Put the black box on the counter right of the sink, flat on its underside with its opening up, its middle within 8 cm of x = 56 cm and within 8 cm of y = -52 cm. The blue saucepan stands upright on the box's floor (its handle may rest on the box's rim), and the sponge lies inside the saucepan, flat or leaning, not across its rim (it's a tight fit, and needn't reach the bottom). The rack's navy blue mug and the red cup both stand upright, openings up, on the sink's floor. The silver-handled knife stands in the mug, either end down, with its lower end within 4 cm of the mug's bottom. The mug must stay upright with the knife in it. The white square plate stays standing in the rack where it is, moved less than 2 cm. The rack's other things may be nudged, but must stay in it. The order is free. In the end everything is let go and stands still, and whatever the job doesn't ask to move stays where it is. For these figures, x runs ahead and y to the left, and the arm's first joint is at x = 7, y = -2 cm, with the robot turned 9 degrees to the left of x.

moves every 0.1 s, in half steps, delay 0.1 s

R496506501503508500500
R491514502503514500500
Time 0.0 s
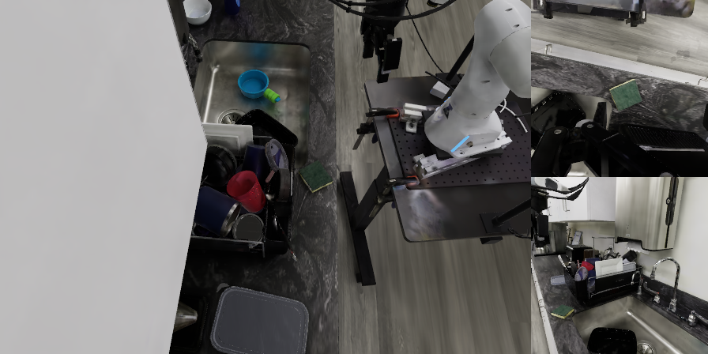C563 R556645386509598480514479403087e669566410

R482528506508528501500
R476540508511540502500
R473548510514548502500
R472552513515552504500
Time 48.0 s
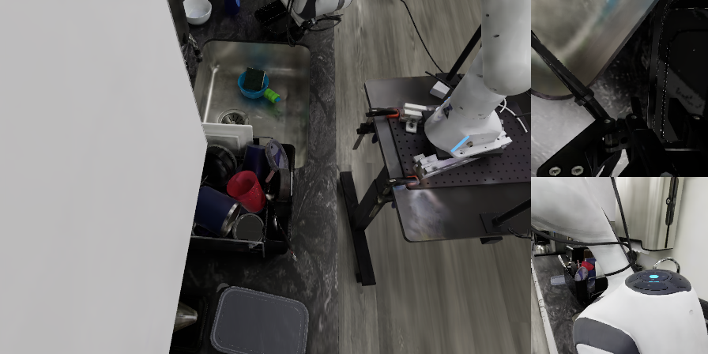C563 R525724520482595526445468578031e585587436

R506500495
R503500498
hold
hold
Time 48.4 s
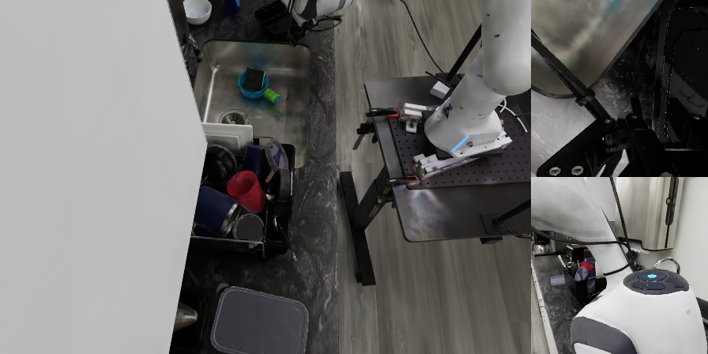C563 R526724519482595525445469578031e585586435

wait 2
R502484496
R506468491
R510434477500496497507
R512408463500492497507
R504416445499476496533
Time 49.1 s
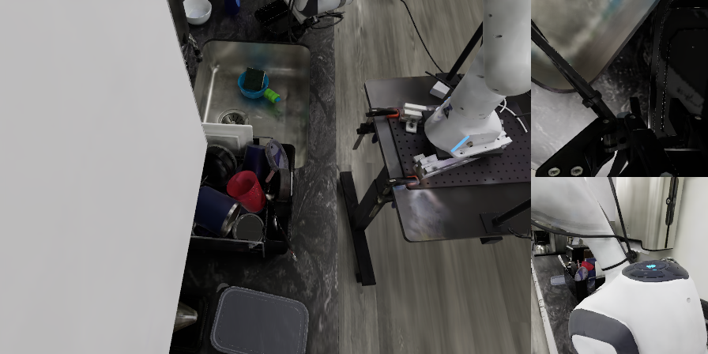C563 R526716517482595525443469576039e588582431

R494434429498464494527
R488462424498454491524
R486482428500448490515
R480492433502444489506
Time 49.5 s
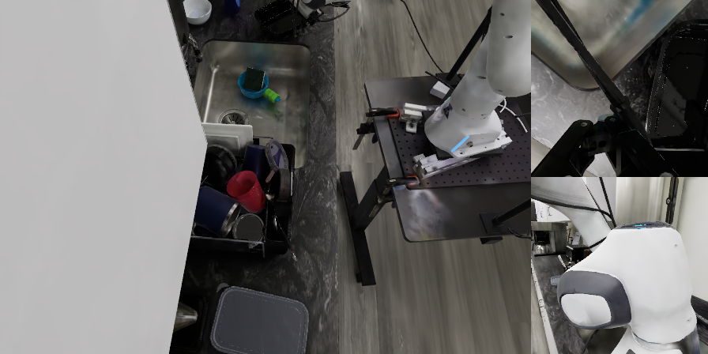C563 R524710506481596520428473564065e593576426

R476496435502442489500
R474496439502442489500
R473494440502442489500
R474496442502442489500
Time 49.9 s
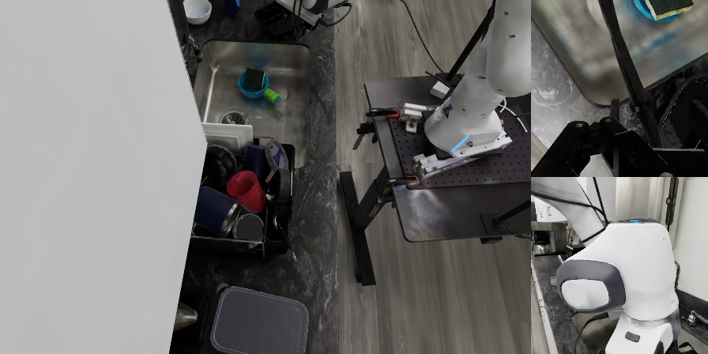C563 R521710497482597515414477545065e595574424

R472498443502442489500
R472502446503444490500
R472508449503444490500
R471516454503444490500
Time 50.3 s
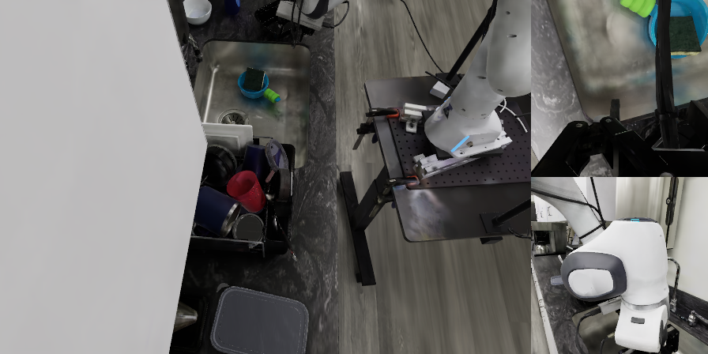C563 R517710487484598510404482521065e595573423

R472522459500442490500
R469530466500442490500
R465538474503442490500
R462550483503444490500
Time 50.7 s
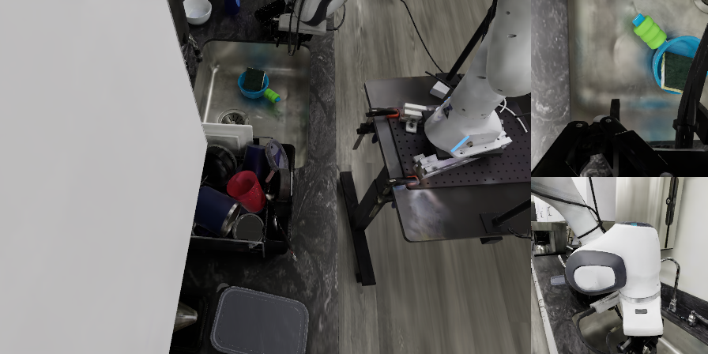C563 R514713477487599505401487491065e593574423

R459562488503444490500
R455574494502444489500
R453582498500444490500
R451590502500442490500
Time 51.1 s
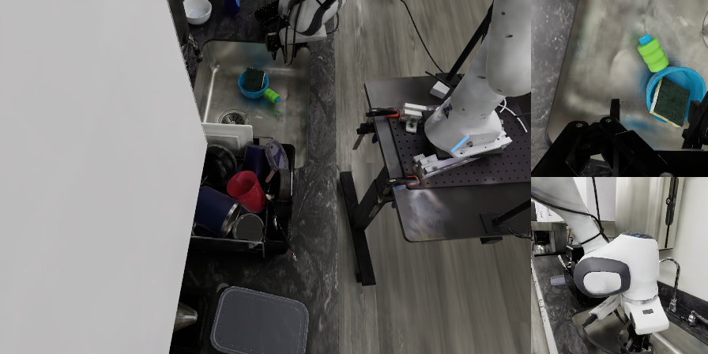C563 R511721472492600502406493465065e588579425

R450594503500442490500
R451592504501446492500
R454584505500452493500
R458574507499460496500
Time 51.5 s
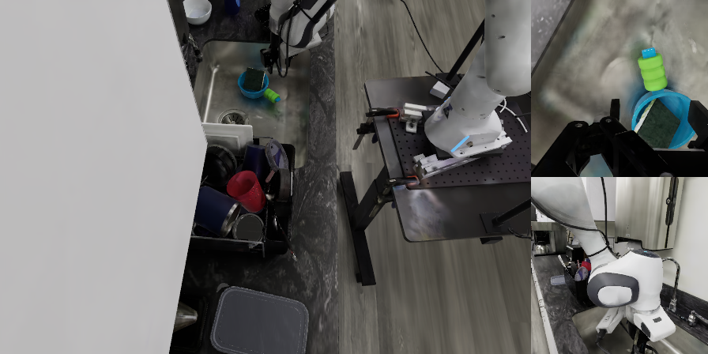C563 R507732470496600501418497443065e582586427

R466554511500472497500
R470544513499476498500
R471540512499478498500
R473536510499478498500
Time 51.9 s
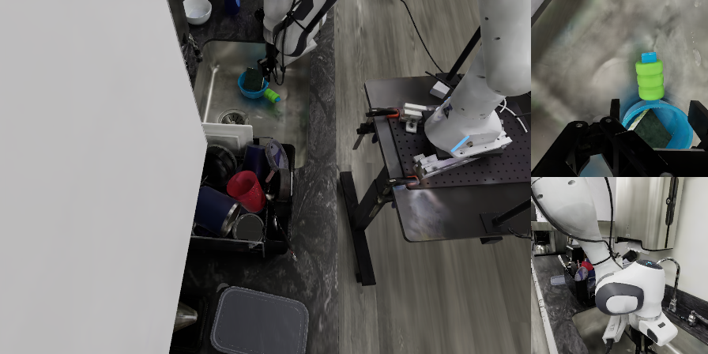C563 R505737470498600500424499435065e578590429

R474538509499480498500
R476538508499482498500
R476538508499482498500
R476536508500484500500
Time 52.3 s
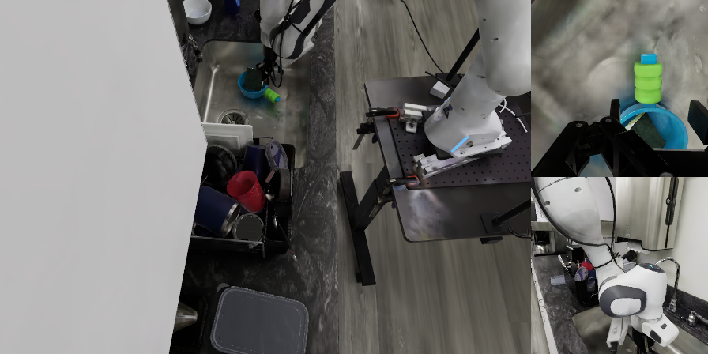C563 R504739469500600500428500430065e577592430

R477534510500486500500
R480528510500488500500
R481524512498492501500
R483520510498494501500
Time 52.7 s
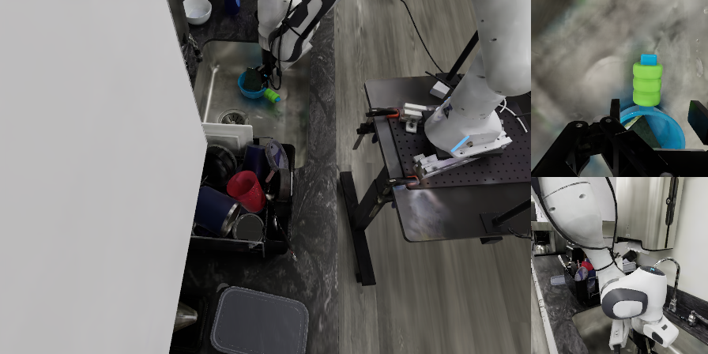C563 R503741469501600500431501427065e576594430

R483518510
R484516509
R484516509
R487516510
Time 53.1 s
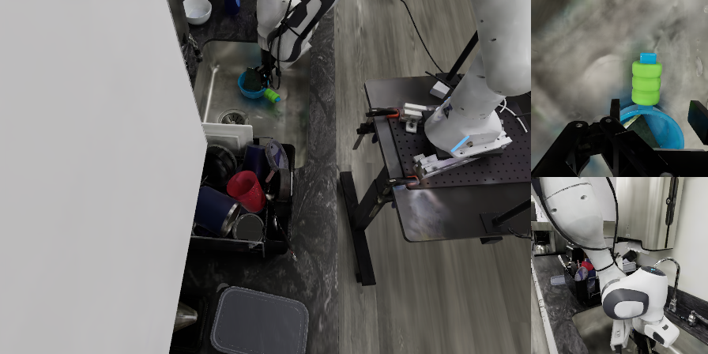C563 R502742469501600500432500427065e575595431

R492514509
R494508505
R496502501
hold
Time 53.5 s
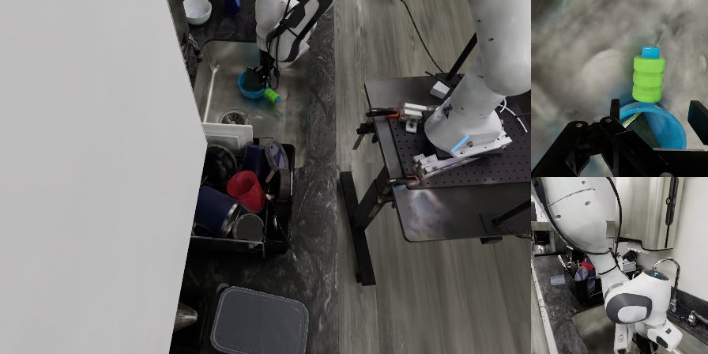C563 R501744471500600499433500426065e575597433

R500496497
R503496498
R504496499
R504496499
R504496499
R504496499
R504496499
R504496499
R504496499
R504496499
R504496499
R504496499
R504498499
R504498499
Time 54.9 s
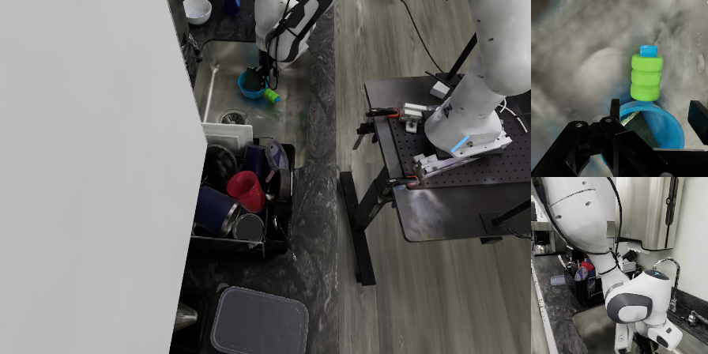C563 R500744470500600499433499426065e575597433

hold
hold
hold
hold
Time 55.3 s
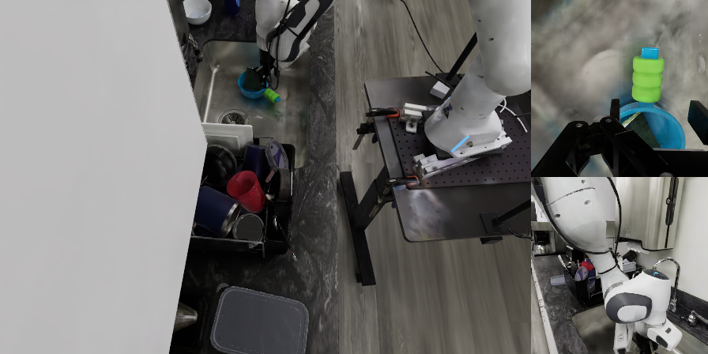C563 R501743470500600499433500426065e575597433

hold
R496518498
R496536498
R495560496501502502500
R492578499
R487584502502504503500
R482578506502506503500
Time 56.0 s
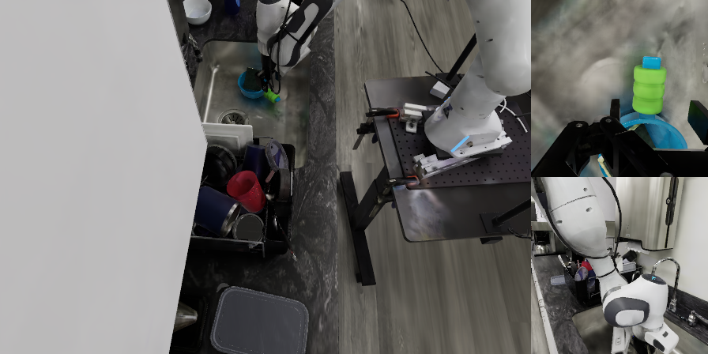C563 R503750469502600499433500426065e573600433

R477568510502506503500
R474556509501506504500
R474548509502504506500
R474544509502504506500
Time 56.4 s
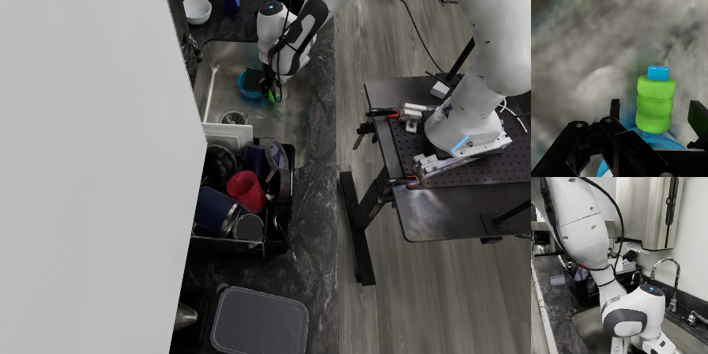C563 R503756469502600499433501426065e570604434

R476542508502504506500
R478538507501504504500
R478538507501504504500
R478538507501504504500
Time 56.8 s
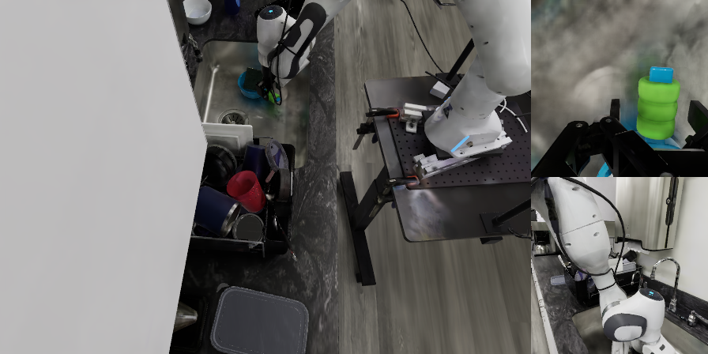C563 R503759469502600499433501426065e569607434

R478534507501504504500
R479530506501504504500
R479524506502504506500
R479522506502504506500
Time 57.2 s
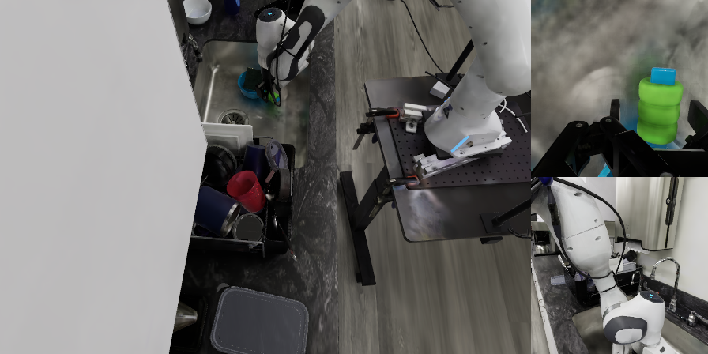C563 R503761469502600499433501426065e569609434

R482520506502504506500
R482520506501504504460
R485518504501504504460
R488514504500504503460
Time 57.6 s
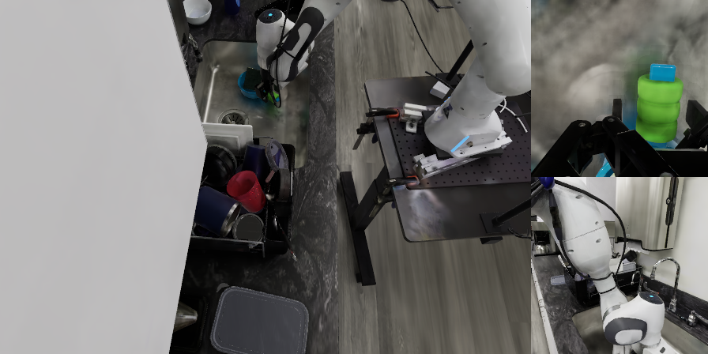C563 R501763469501600500432501427047e568610435

R491508502500502503460
R496502501498502501460
R499500498500500500462
R502500499500500500462
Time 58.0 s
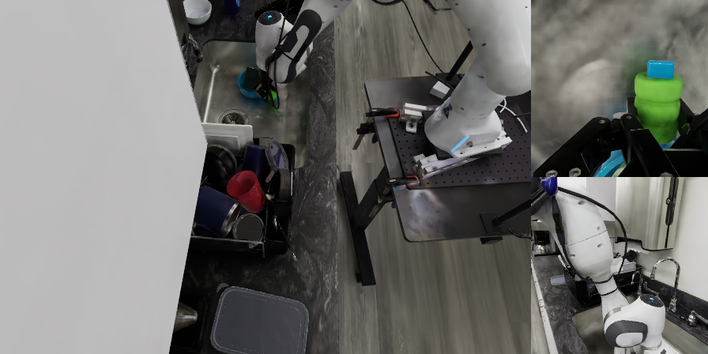C563 R500764470500600500431500427038e568611435

R502500499500500500462
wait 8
R502482496
R501464492
R502426486
R503388480500504500490
R508350477499512498490
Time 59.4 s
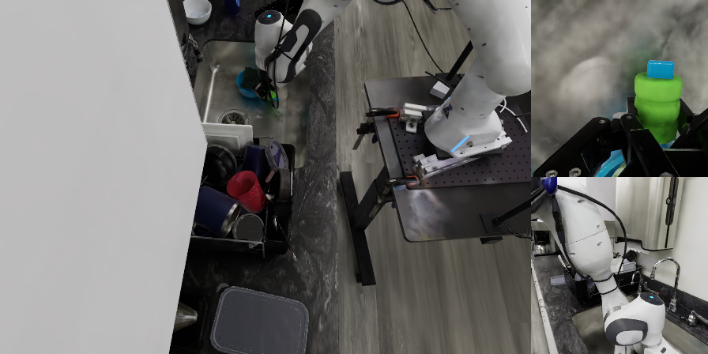C563 R498760469498600501431499427038e569608433

R515326474498520497490
R523362478496516495490
R529358476498520494490
R532358476498524494490
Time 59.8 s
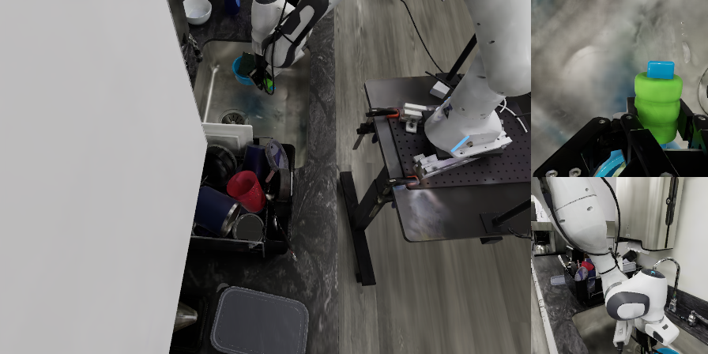C563 R496738467498600501424499435038e575594427

R531344474498530494490
R528330471496532495490
R530328480496536495490
R533336490496542495490
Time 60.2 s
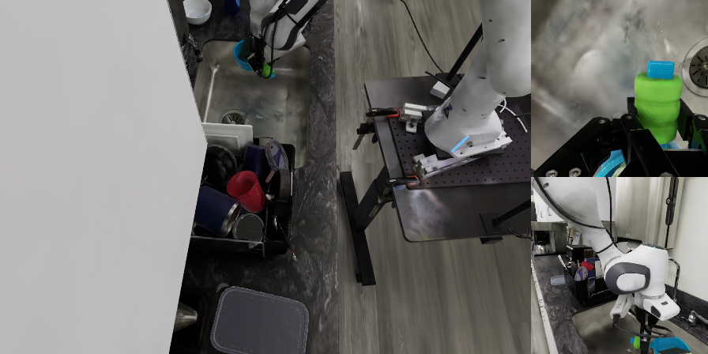C563 R496720465498600501416499446038e581585423

R535372514498546497490
R535408534498550497490
R536448551498552497490
R534472562496554495490
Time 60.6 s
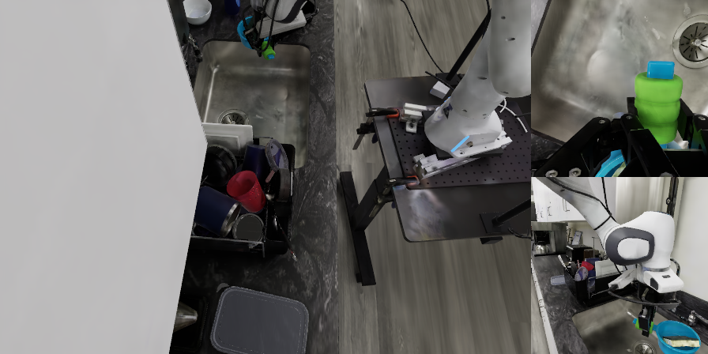C563 R498705469498600502405498468038e588578420

R527486570496554495490
R520488573496554495490
R512492576498554497490
R507496580498554497490
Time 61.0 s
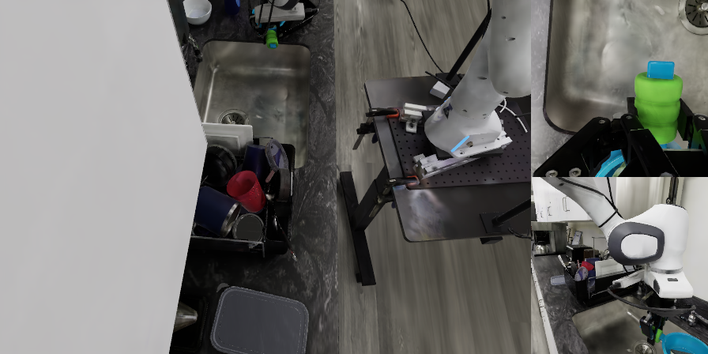C563 R502703480498600502400498495038e588578422

R507498582495554496490
R507500582495554496490
R506498585495554496490
R506498585496554495490
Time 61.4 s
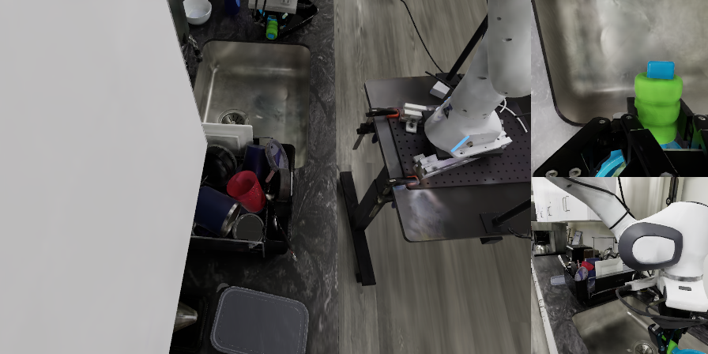C563 R503704491498600502403498523038e585581424

R508498584496554495490
R507498582496554498490
R506500585496554498490
R508500584496554498490
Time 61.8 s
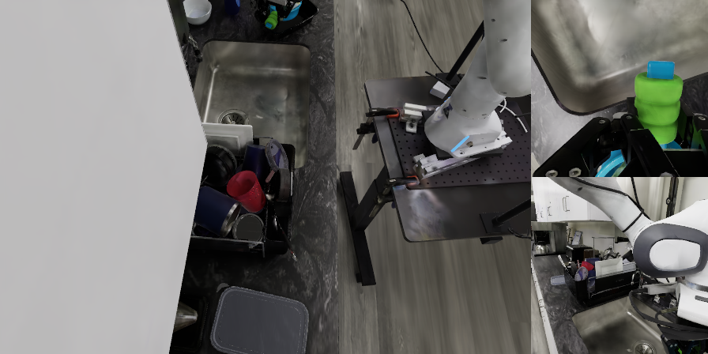C563 R504704503498600502413498549038e582585428

R507502587495552496490
R507506582495550496490
R505504564495538496490
R502512553495530496490
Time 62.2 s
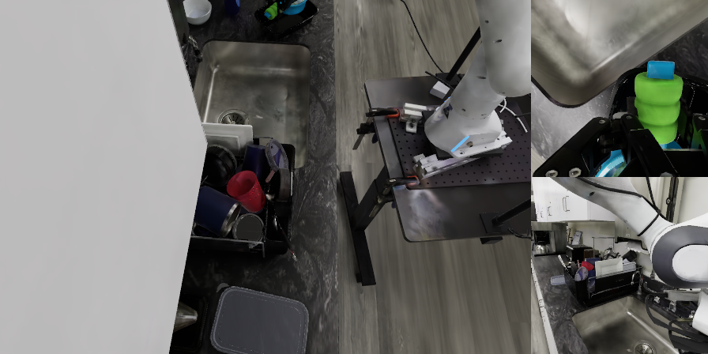C563 R505705514499600502428498569038e580590432

R501514542495522496490
R502516536495520496490
R505514534496516498490
R506512531496514498490
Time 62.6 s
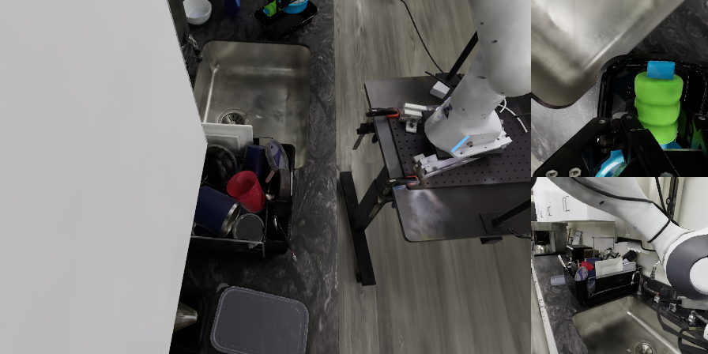C563 R505708519499600502435498576038e577595435

R506508525496512498490
R505506524496510498490
R505504524493510498490
R507504522493510498490
